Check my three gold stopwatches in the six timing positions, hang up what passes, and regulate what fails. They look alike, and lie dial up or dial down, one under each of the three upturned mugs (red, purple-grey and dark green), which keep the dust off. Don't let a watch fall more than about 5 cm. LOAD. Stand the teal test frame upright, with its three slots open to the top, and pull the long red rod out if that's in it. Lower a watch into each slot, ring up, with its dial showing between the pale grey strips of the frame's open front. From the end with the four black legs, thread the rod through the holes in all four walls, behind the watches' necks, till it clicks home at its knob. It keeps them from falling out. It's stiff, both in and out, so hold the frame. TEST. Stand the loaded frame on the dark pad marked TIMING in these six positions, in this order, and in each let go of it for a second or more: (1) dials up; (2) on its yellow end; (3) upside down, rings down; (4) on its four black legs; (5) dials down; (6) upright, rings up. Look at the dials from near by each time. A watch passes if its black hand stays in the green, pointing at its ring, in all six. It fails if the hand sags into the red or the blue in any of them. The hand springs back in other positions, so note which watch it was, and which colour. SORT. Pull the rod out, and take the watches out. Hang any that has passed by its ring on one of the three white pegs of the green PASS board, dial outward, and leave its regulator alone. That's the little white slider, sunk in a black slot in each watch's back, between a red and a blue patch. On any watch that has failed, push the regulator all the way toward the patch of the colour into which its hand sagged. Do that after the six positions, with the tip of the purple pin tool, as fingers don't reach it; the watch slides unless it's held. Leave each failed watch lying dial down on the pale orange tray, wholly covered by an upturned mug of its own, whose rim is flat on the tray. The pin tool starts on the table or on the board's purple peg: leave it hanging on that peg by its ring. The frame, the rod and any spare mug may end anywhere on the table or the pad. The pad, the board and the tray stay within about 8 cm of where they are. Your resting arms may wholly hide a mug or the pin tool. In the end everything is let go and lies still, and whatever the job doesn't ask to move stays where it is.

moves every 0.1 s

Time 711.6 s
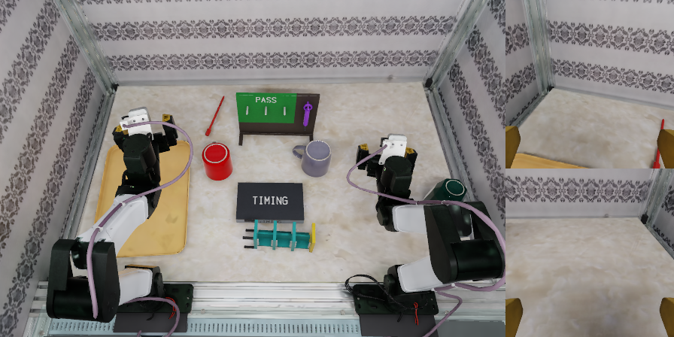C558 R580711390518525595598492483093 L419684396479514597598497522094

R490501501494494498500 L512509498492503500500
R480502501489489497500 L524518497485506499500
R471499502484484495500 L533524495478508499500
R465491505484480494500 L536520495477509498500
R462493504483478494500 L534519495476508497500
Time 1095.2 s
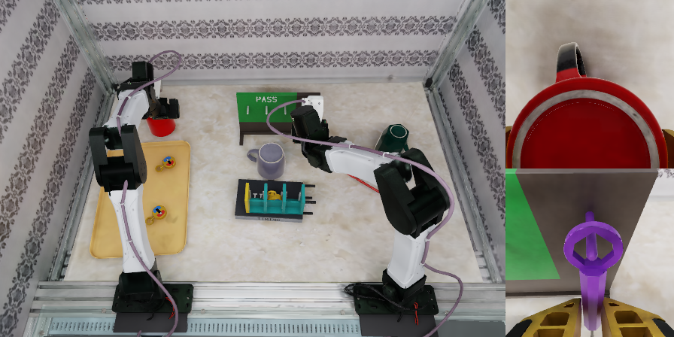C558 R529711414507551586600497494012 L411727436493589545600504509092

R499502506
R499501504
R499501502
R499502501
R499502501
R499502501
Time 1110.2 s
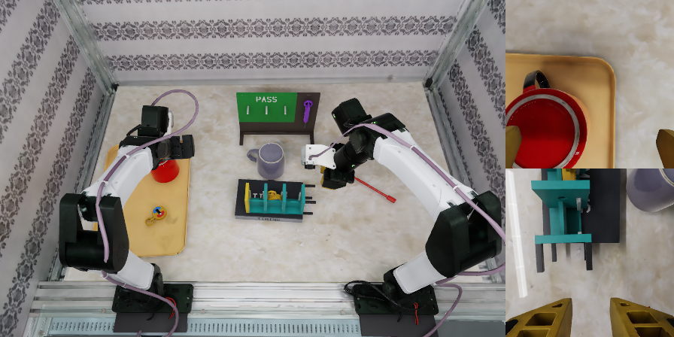C558 R534703362464593510508492599025 L431712393498582557600499504092

L546497494496528505500
L546496497497528505500
L546496499497528505500
L547498498496528505500
L546498497496528505500
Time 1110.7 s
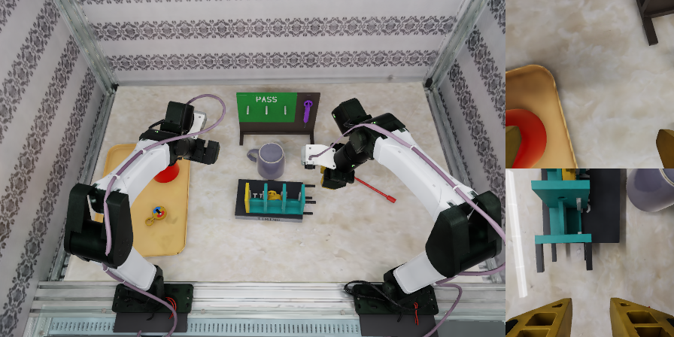C558 R534703362464593510508492599025 L450712393512585551596503471092

L546498497496528505500
L546498495496528505500
L547499495496528505500
L547499494496529505500
L546500493496529505500
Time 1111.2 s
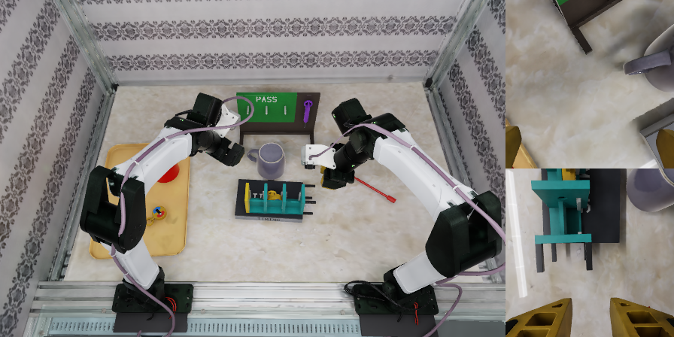C558 R534703362464593510508492599025 L469712394524587542581507441092

L545500493495529505500
L545500492495529505500
L530500492496521504500
L526501490496520504500
L523502489495519504500
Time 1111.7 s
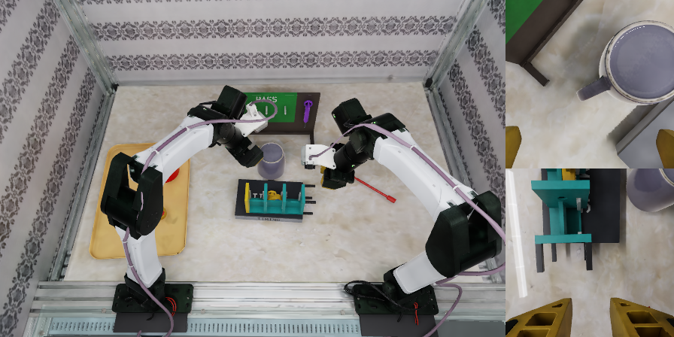C558 R534703362464593510508492599025 L484712394530590532561508422092

L526501492496519504500
L520501491496515503500
L516502489496513503500
L512501491496511502500
L513501492496511502500
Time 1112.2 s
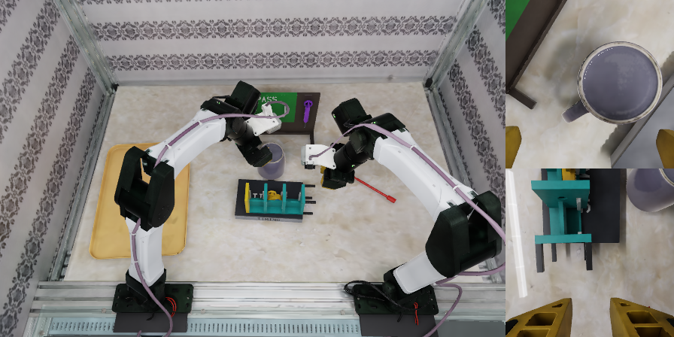C558 R534703362464593510508492599025 L491712394531591527549508413092

L513501492496511502500
L512501491496510502500
L511501491497509502500
L510502491497509502500
L510502492497509502500
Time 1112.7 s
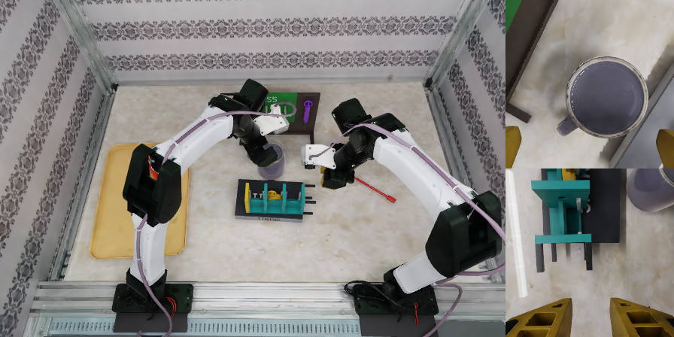C558 R534703362464593510508492599025 L495712394532592523542508410092

L507502492497508501500
L504502492497506501500
L502501492497505501500
L502501493497504501500
L502501493497504500500
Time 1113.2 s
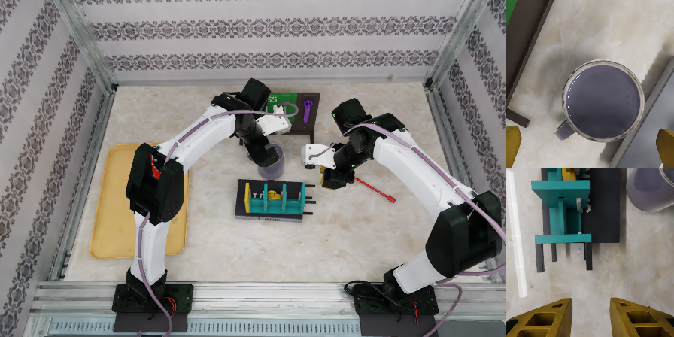C558 R534703362464593510508492599025 L496712394532592522539508408092

L502501493497503500500
L502502494497503500500
L502501496
L501501498
hold
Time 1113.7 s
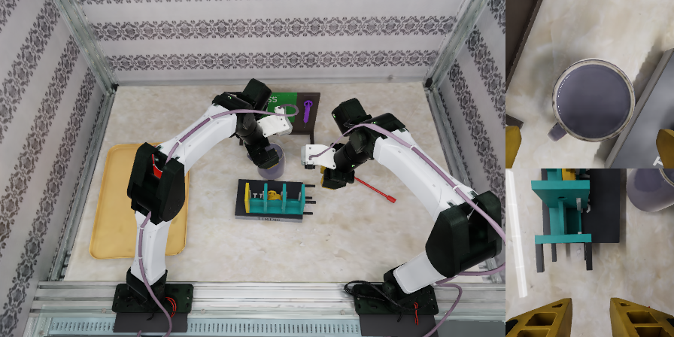C558 R534703362464593510508492599025 L497712392533593518536505407092

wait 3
L502507501499499501500
L505514502497498502500
L508522503496499502500
L508525503496499503500
L505520502496498502500
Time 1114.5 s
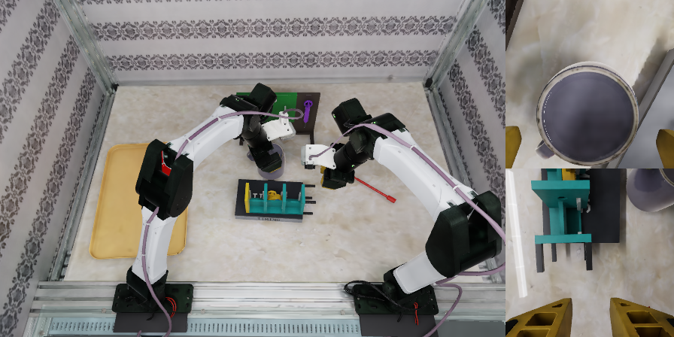C558 R534703362464593510508492599025 L499719392530594514535502406092

L505515503498498501500
L504510504499498501500
L505509504
L505509504499498501500
L504509504
